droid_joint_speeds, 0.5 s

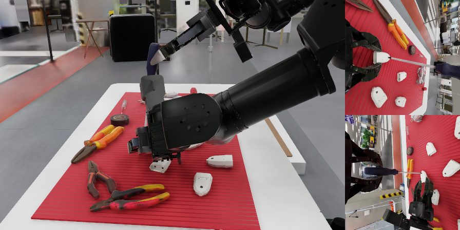R joints -52 -19 61 -103 90 -22 84, 574 7 238, 81 -3 -59, 9 99 6, 26. L joints -54 15 -65 -23 32 -13 -53, 595 52 19, 26 -80 -54, -95 -32 0, 37. Camera 483 787 395, 6 -93 -36, -100 -6 0

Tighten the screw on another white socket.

[-0.04, -0.01, -0.03, -0.03, -0.06, -0.04, 0.04, 1.00, 0.00, 0.00, 0.00, 0.00, 0.00, 0.00, 0.00, 0.72]
